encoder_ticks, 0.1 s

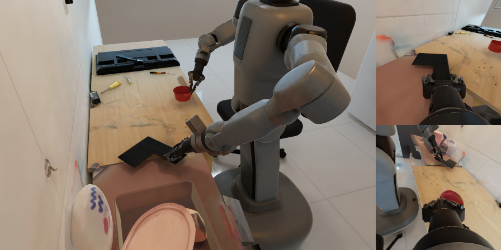R joints -135 45 73 124 11 11 -44, 223 -298 71, 46 55 -69, 88 -39 28, 7. L joints 143 31 -66 -116 -77 -6 -9, 424 98 44, 47 -61 -64, -78 -63 3, 75. Camera 562 909 754, -21 -79 -57, -97 26 0
508,2562,2876,3458,2170,2172,1550,7,3680,2402,1300,733,1167,1979,1947,75

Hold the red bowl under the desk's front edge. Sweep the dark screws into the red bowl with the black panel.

497,2566,2879,3454,2162,2201,1540,0,3680,2426,1299,757,1190,1969,1989,34
